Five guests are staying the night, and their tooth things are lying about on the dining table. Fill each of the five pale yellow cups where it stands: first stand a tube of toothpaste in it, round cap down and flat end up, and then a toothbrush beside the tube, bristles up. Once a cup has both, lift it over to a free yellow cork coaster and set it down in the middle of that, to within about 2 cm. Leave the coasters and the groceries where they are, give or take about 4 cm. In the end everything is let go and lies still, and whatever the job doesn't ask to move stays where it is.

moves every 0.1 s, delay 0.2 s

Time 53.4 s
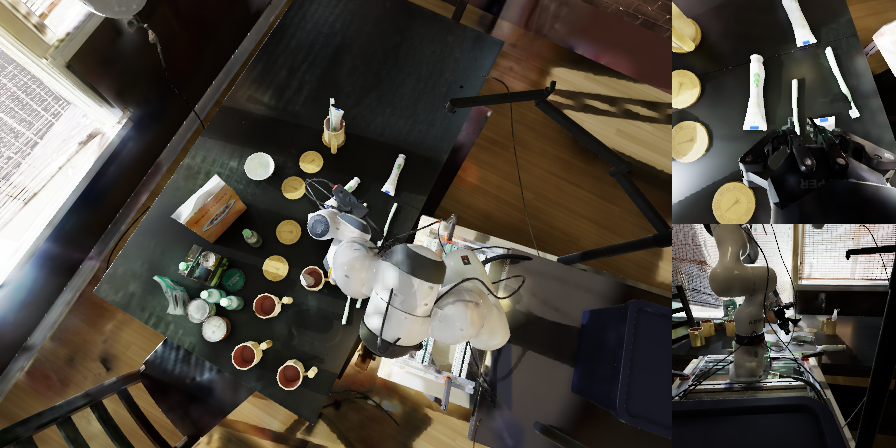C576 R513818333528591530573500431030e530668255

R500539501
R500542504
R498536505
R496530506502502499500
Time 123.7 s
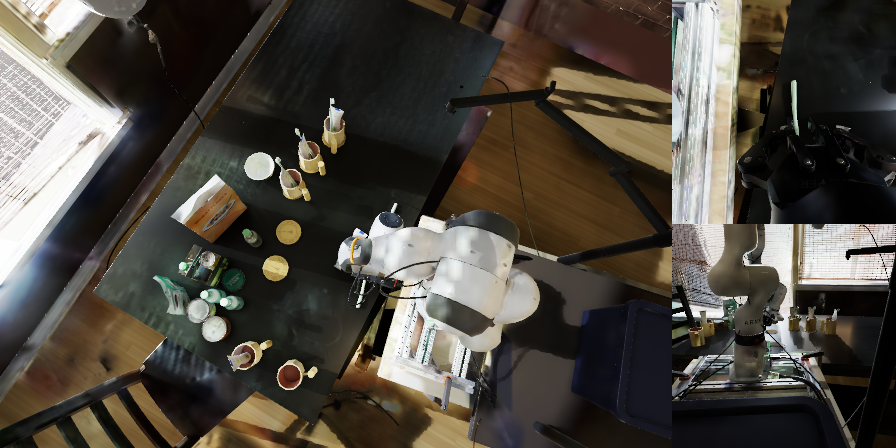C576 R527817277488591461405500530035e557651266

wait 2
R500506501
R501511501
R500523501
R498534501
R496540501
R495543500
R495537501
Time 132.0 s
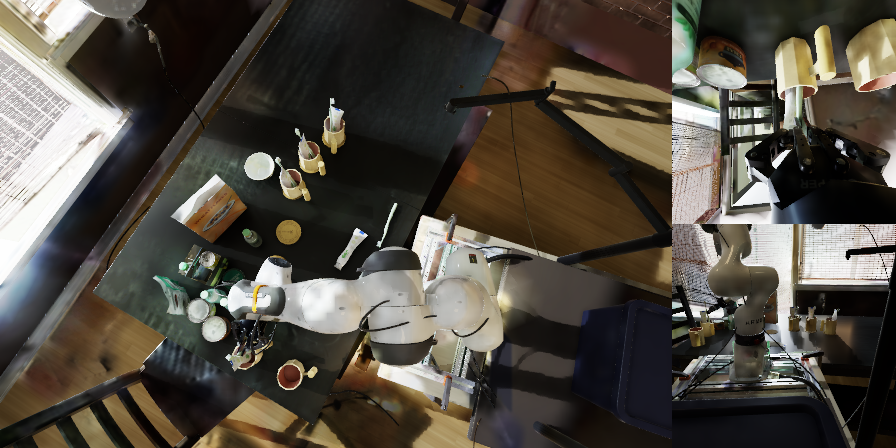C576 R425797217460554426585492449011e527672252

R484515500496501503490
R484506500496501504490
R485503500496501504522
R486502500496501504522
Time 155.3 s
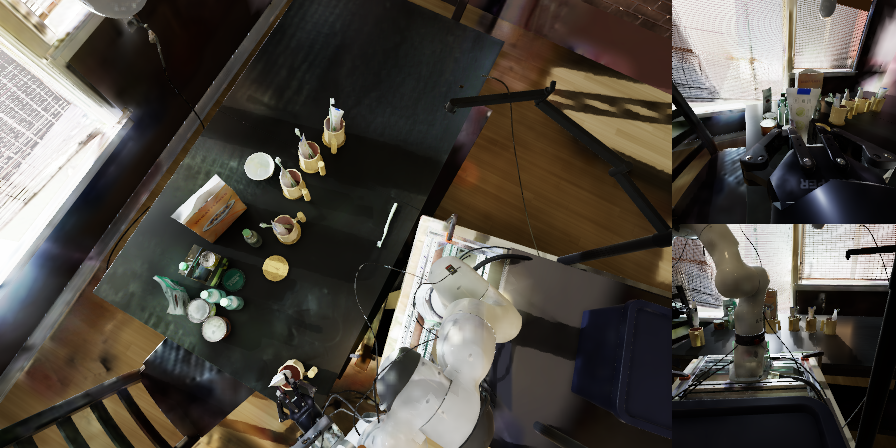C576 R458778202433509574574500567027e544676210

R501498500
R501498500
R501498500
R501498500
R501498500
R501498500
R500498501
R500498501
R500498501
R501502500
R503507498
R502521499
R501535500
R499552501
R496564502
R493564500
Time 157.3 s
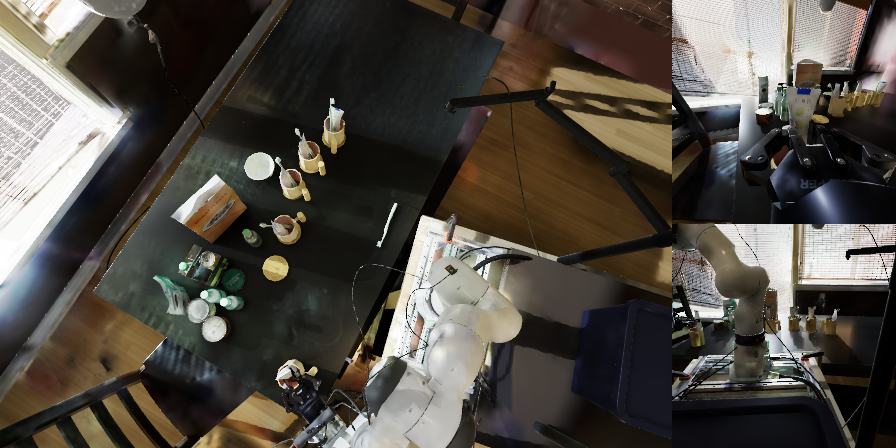C576 R460797204434508575575497566027e539688204

R490516494497498502490
R491512495497498502532
R492511495498498502532
R493511496498498502532
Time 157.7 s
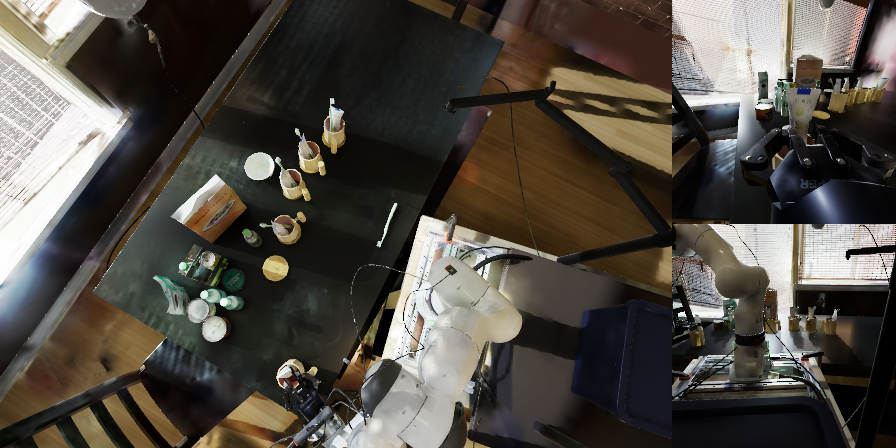C576 R460801203434508575575498566027e538692202

R493512497498498502522
R499509492498498501513
R506505487
R521498487
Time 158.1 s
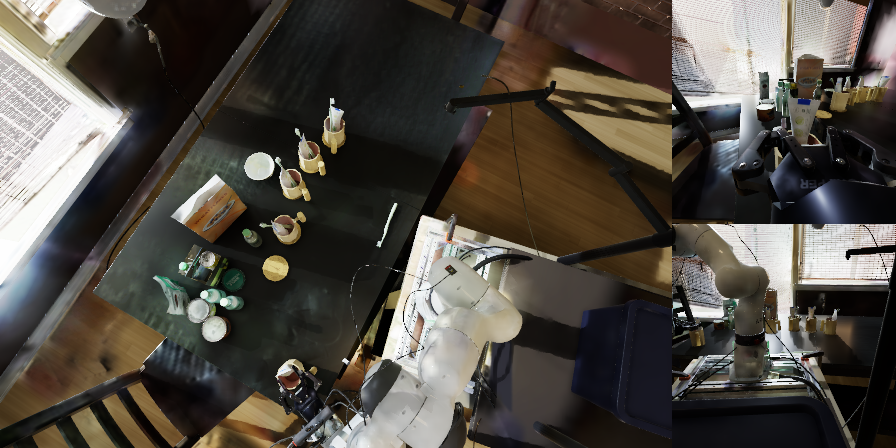C576 R459802202434508574575500566059e538693201

R534492488
R553489511500502500500
R567485535500504499500
R575483559499508498476
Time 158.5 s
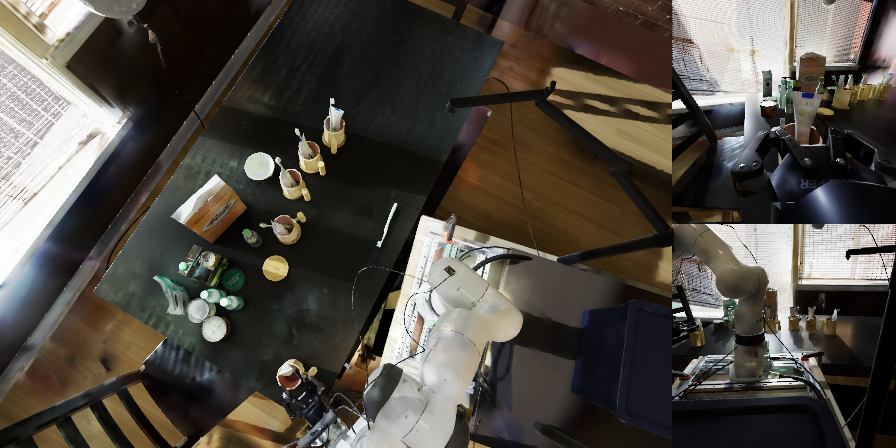C576 R467803199433509573574500568059e541691200

R577480574497511497476
R574481583493517495479
R572485588489522493489
R566493591484526491500
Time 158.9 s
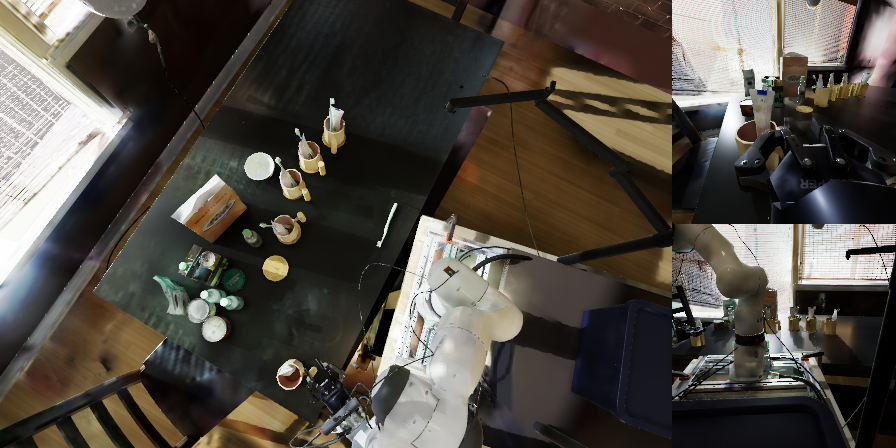C576 R485802214440510579579499561036e543685203

R561499594481529490500
R555506596479530491500
R551511597477531493500
R547516597476530495500
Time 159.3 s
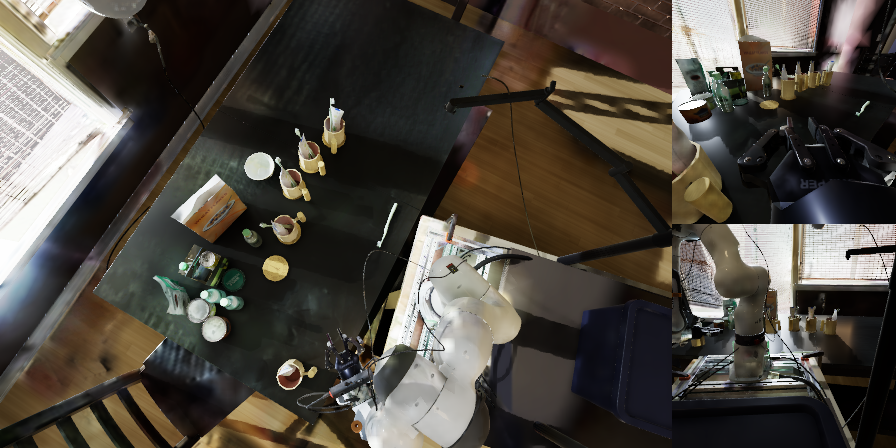C576 R501805240464526590593499538035e542674215

R544519596475530496500
R542520594473528498500
R539521592472525501500
R542518591470524503500
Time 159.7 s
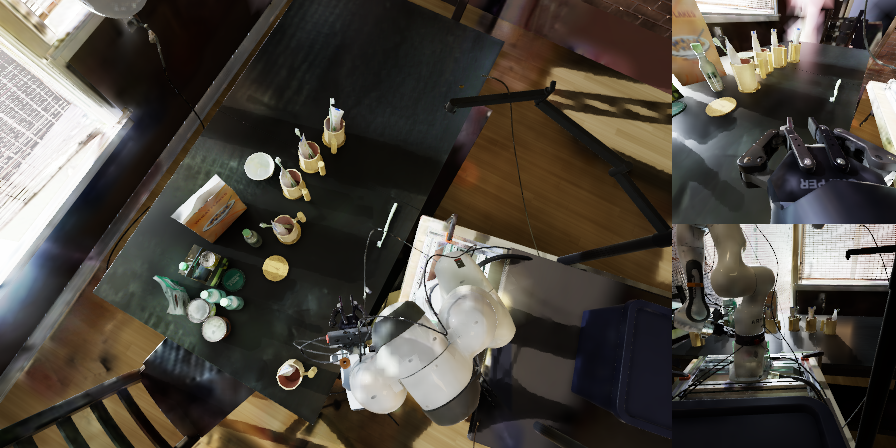C576 R511813269494548587600499507035e539666234

R546515588469523505500
R553506582468524507500
R558499576468524508500
R563489566470521509500
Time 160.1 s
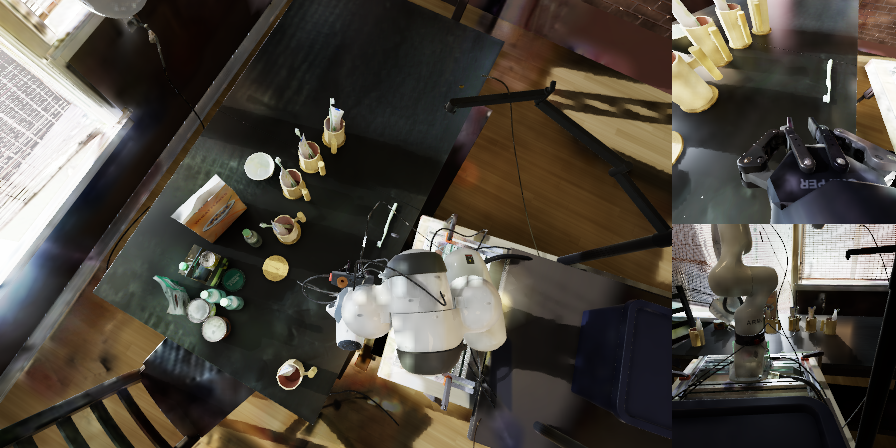C576 R520821299512571569598501483035e541660256

R565482559473518508500
R561480546480512507500
R554482535486506506500
R538491517491501505500
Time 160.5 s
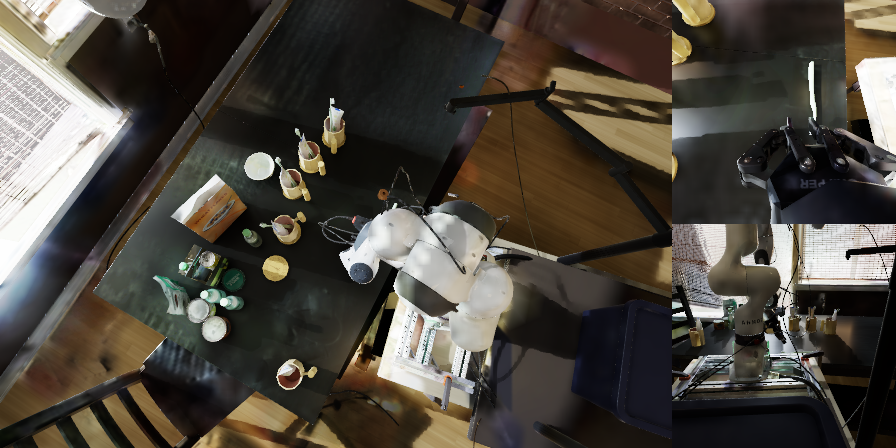C576 R539819324520587545592500460035e551656275

R525501505494499503500e518498516
R511503495496498502500
R503503492497499502500
R498502491497499502500
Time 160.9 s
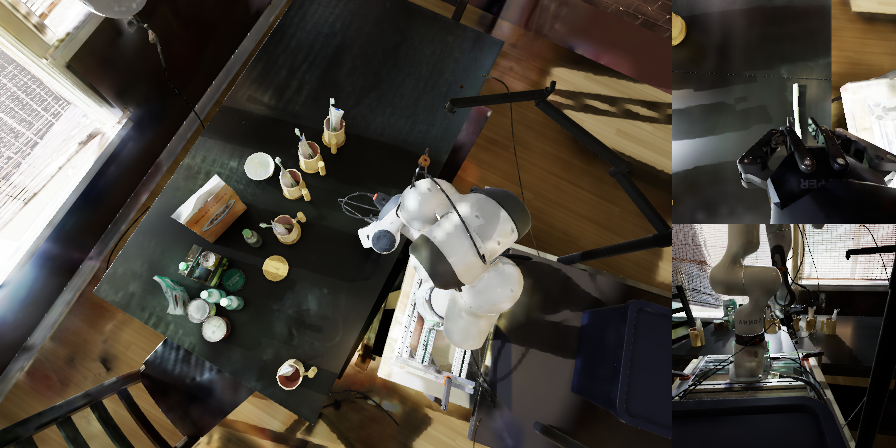C576 R550817331519590539591499458035e559654282

R497502492498499502500
R497502492498499502500
R498501493498500502500
R499501494
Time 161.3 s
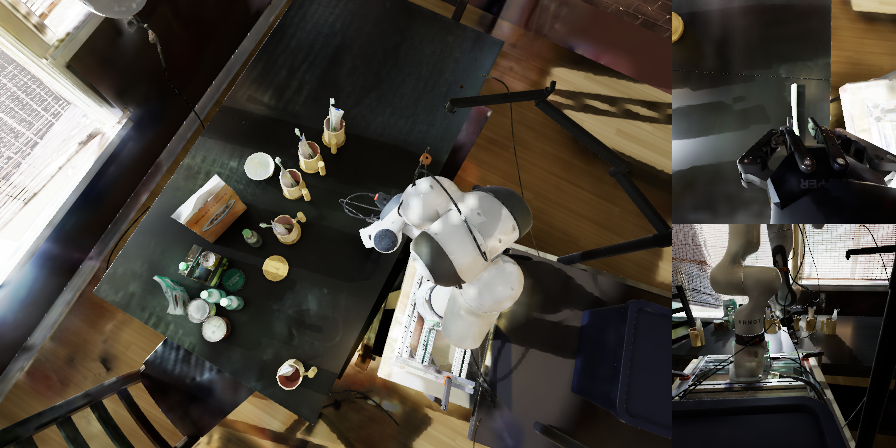C576 R550818331518590539591500459035e559654283

R500500496
R500500497
R500499498
hold
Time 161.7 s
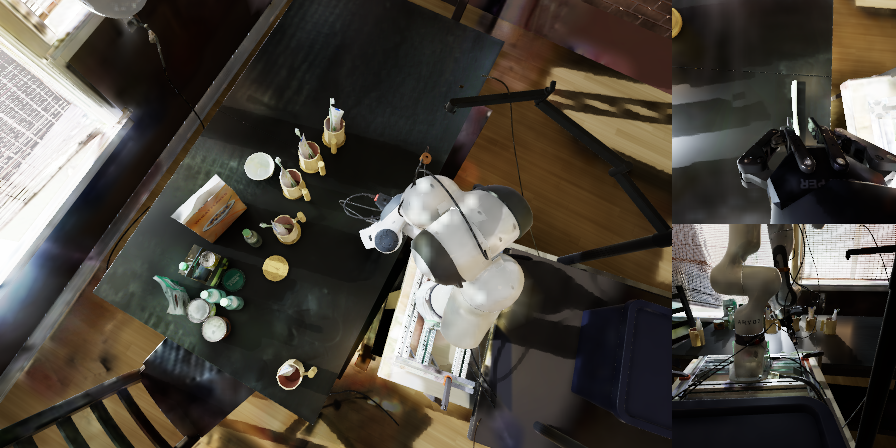C576 R550818330517591537591500459035e560654283

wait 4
R500504499
R500508499
R500520499
R501532501
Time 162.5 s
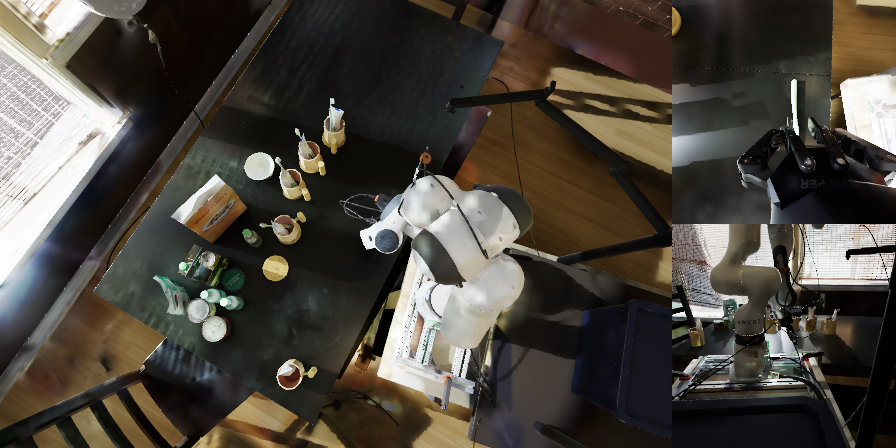C576 R550818329516591538591501459035e559655284

R501539503
R501543505
R500538506
R500531507
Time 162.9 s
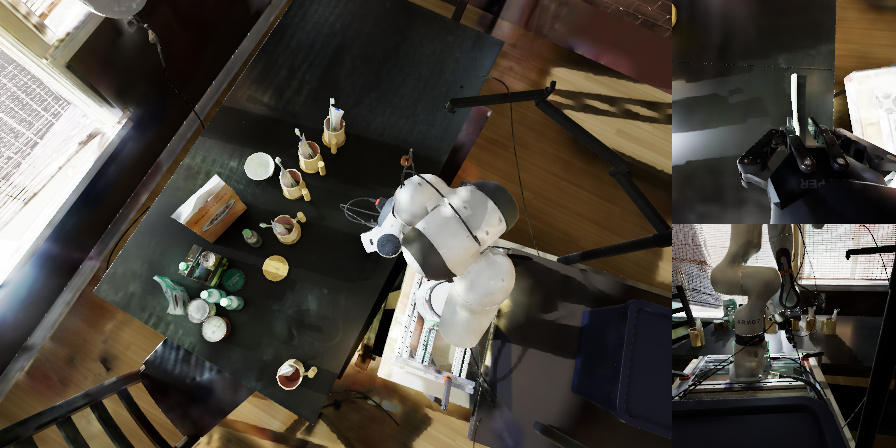C576 R550824327515591538591502459035e554658287

R500521508
R500514508
R500509507
R500507507
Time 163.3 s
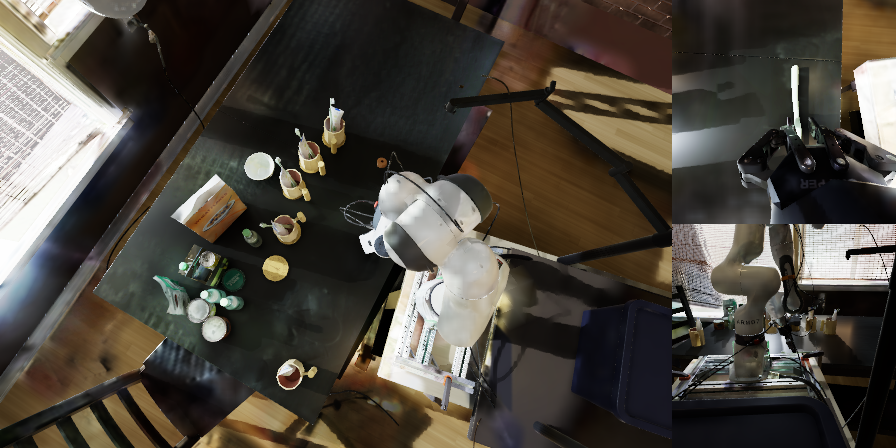C576 R550831327516592536591501458035e548663291

R500506506
R500506506
R500506505501500499466
R500505504501500499466
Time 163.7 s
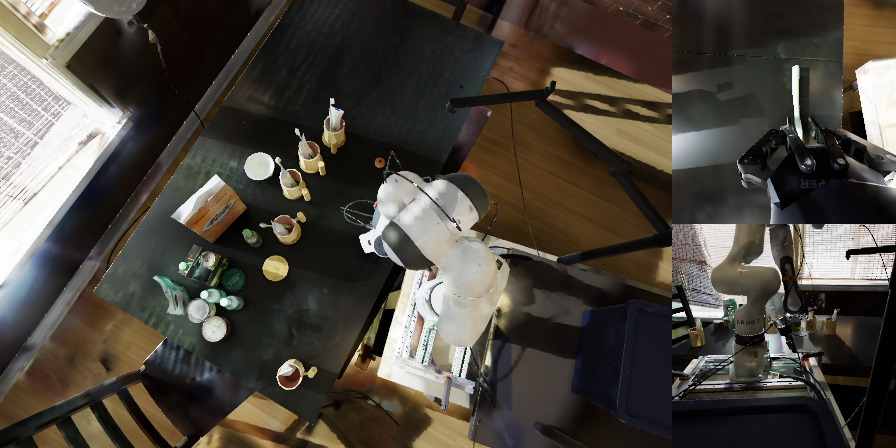C576 R550831328516592537591501458035e547664292

R500504503501500499469
R500502501500500500479
R500500500500500500489
R500500500500500500489
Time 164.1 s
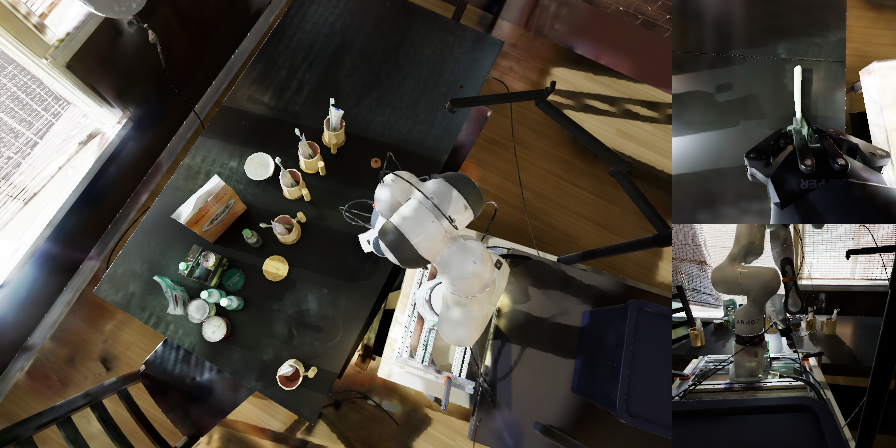C576 R550832329517591537591500458012e546665292

R500491500500500500489
R500483500
R494466496
R487449491
R464444473503503503490
R445444454505506506490
R434450437512513511490
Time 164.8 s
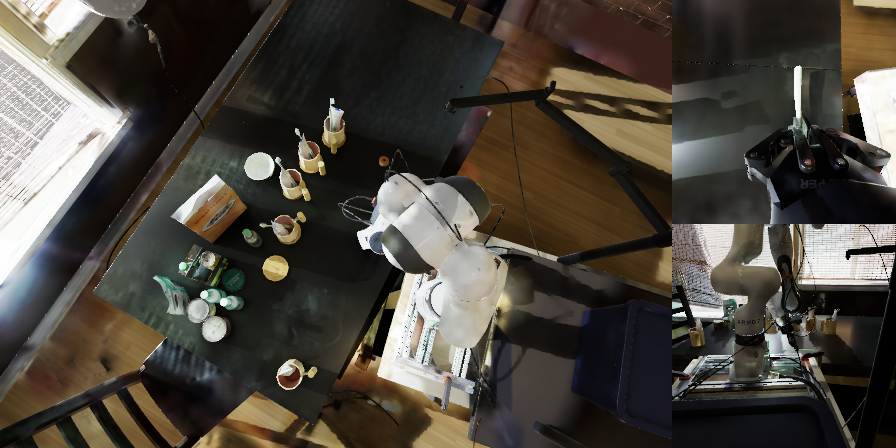C576 R547825331520590539590500456012e549661286

R433456427517518514490
R440459417522524521490
R448460413525529527490
R461459409525531533490
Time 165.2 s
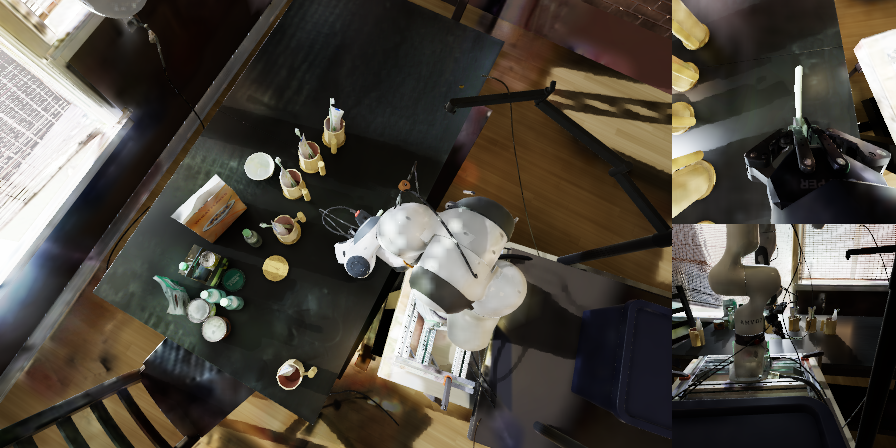C576 R523814313514586550580520443012e556653270

R471458408524531538490
R481456407520529542490
R486455408517526545490
R487455408511522548490
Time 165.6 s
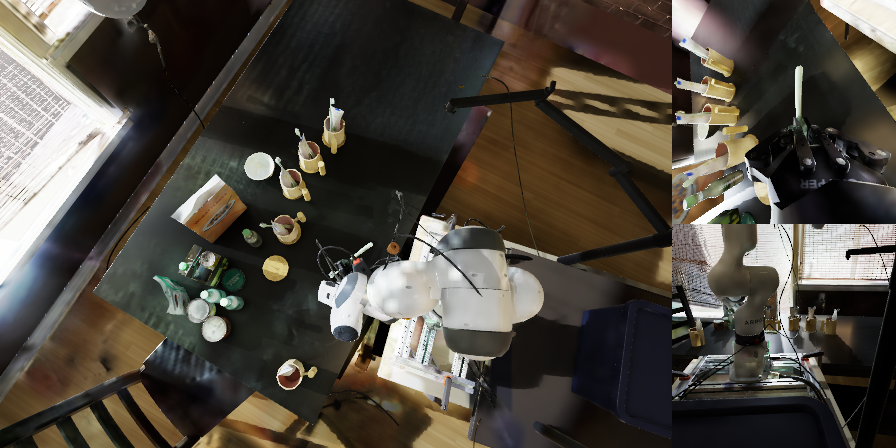C576 R510804284502574568545560434012e559650255

R487455409507519550490
R485457409500515552490
R483459410496511553490
R476462412489508553490
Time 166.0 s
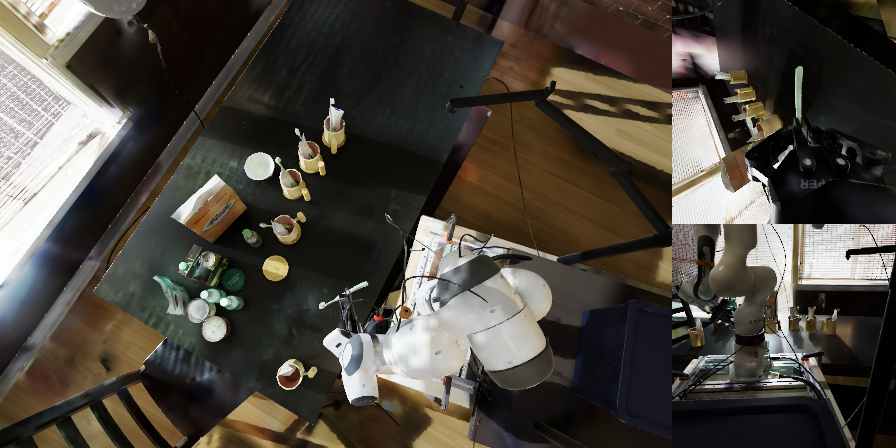C576 R503792254479563575495576435011e565649245

R469464414484505553490
R457469418480502549490
R449475421477501545490
R441483426479499535490
